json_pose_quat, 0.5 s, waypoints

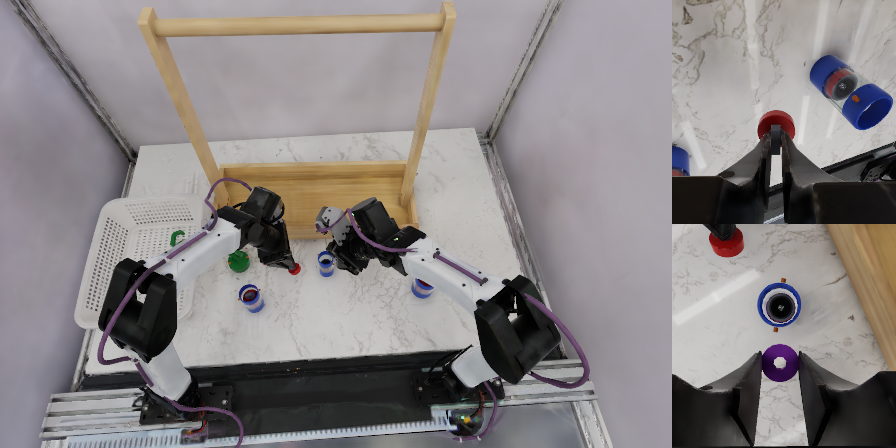R 290 -63 112, 31 61 -73, 88 -47 -2, 30. L 305 67 78, 18 -36 -92, 5 -93 37, 7. Camera -105 -36 965, 50 -2 -87, -6 -100 -1
{"right": {"position": [0.290, -0.063, 0.112], "rotation": [0.198, -0.799, -0.474, -0.313], "gripper": 0.030}, "left": {"position": [0.305, 0.067, 0.078], "rotation": [0.185, 0.978, 0.042, 0.082], "gripper": 0.007}}

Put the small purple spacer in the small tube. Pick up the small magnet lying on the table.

{"right": {"position": [0.296, -0.054, 0.115], "rotation": [0.201, -0.795, -0.474, -0.322], "gripper": 0.000}, "left": {"rotation": [0.185, 0.979, 0.039, 0.080], "gripper": 0.000}}
